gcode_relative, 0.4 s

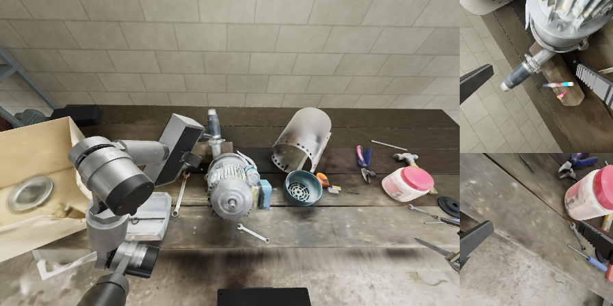R 315 -408 154, 57 -1 -82, 49 -80 36, 92. L 522 282 276, 58 -33 -74, -55 52 -66, 92. Camera 204 208 701, 59 -2 -81, -1 -100 2

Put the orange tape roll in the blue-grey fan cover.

T1 G91 G1 X28.7 Y-0.8 Z5.1 A2.6 B0.1 C1.0 S92.0
T2 G91 G1 X0.0 Y0.0 Z0.0 A-0.1 B0.0 C-0.1 S91.7
